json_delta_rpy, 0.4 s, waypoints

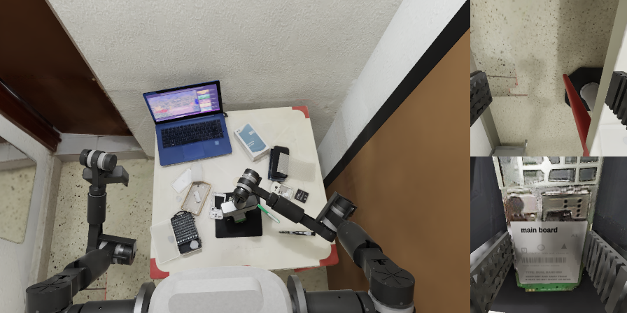R 373 -62 26, 2 2 -100, 23 -97 -1, 50. L 484 440 134, 1 1 -100, 3 -100 -1, 80. Camera 60 -32 1358, 39 -2 -92, -4 -100 0

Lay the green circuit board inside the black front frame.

{"right": {"position": {"x": -0.2, "y": 0.9, "z": -2.0}, "rotation": {"roll": -0.3, "pitch": 0.3, "yaw": -0.2}, "grip": 0.49}, "left": {"rotation": {"roll": 0.0, "pitch": 0.1, "yaw": 0.0}}}
